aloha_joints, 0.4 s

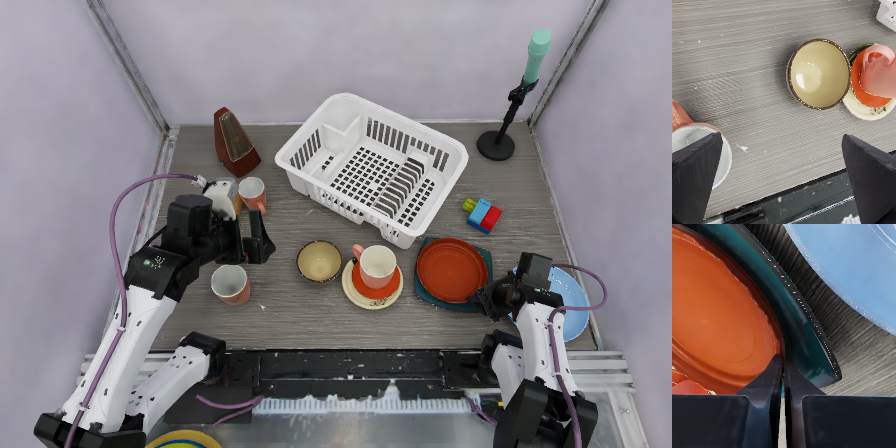R joints -21 45 17 -39 -14 48, 160 -293 31, 44 9 -89, -81 -40 -43, 3. L joints -17 47 54 -49 8 -16, 210 203 227, 65 -36 -67, -20 -93 31, 89. Camera -168 14 966, 50 2 -87, 0 -100 -2
[-0.300, 0.823, 0.938, -0.858, 0.147, -0.284, 1.00, -0.362, 0.783, 0.289, -0.674, -0.239, 0.833, 0.03]

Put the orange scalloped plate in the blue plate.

[-0.300, 0.823, 0.938, -0.858, 0.147, -0.284, 1.00, -0.370, 0.764, 0.345, -0.800, -0.241, 0.826, 0.00]
